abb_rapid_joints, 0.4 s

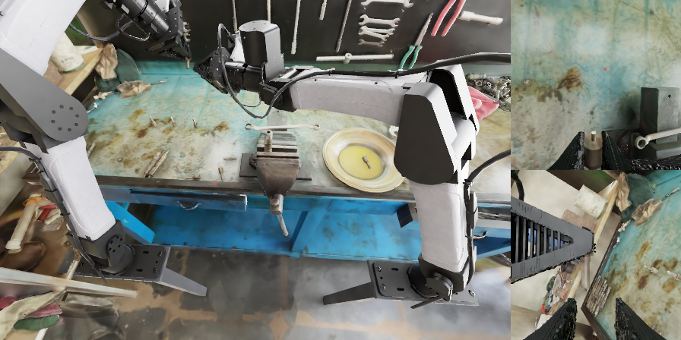R joints 49 126 105 12 -16 58, 401 177 271, 43 89 -16, 39 -34 -86, 28. L joints -12 114 132 -79 12 -20, 441 221 289, 41 -30 -86, 0 -94 33, 13. Camera -87 2 563, 56 6 -83, 7 -100 -3
T_ROB_R: MoveAbsJ [48.6,126.2,105.4,11.8,-15.6,57.9], vmax, fine, tool0;
T_ROB_R: g_MoveTo 27.8;
T_ROB_L: MoveAbsJ [-12.2,114.1,131.6,-78.9,12.2,-19.8], vmax, fine, tool0;
T_ROB_L: g_MoveTo 13.0;

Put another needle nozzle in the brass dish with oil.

T_ROB_R: g_MoveTo 27.9;
T_ROB_L: MoveAbsJ [-12.9,114.5,131.8,-79.1,12.2,-20.0], vmax, fine, tool0;
T_ROB_L: g_MoveTo 0.0;
